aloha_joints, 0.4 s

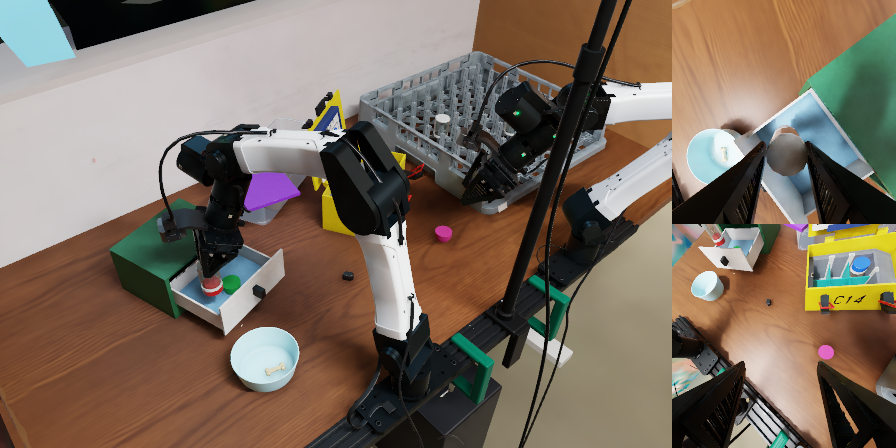R joints 53 49 46 -45 0 18, 162 -51 201, 42 51 -75, 59 -78 -21, 69. L joints 16 105 87 -61 -19 -54, 358 415 150, 9 39 -92, 95 -32 -4, 38. Camera -356 698 881, 58 -48 -66, -63 -77 0
[0.273, 1.829, 1.520, -1.070, -0.334, -0.939, 0.40, 0.917, 0.855, 0.805, -0.793, 0.002, 0.315, 0.72]

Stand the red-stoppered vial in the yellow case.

[0.162, 1.430, 1.299, -0.854, 0.105, -1.207, 0.00, 0.626, 1.089, 1.000, -0.642, -0.460, 0.686, 0.72]
